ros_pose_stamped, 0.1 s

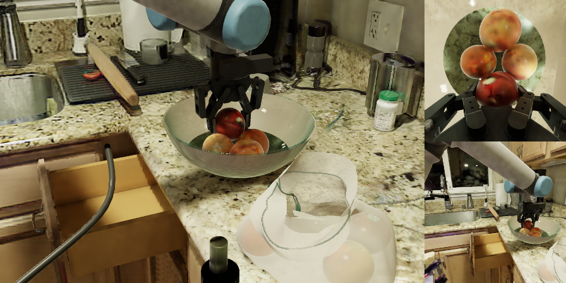R 666 83 71, 0 0 -100, -96 30 0, 57. Camera 80 -570 488, 57 68 -46, 77 -64 0
pose: {position: {x: 0.6656, y: 0.0833, z: 0.0707}, orientation: {x: 0.593, y: -0.805, z: -0.001, w: 0.002}}
gripper: {position: 0.0566}

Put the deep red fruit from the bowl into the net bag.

pose: {position: {x: 0.6534, y: 0.0341, z: 0.1394}, orientation: {x: 0.594, y: -0.804, z: 0.000, w: 0.001}}
gripper: {position: 0.0314}
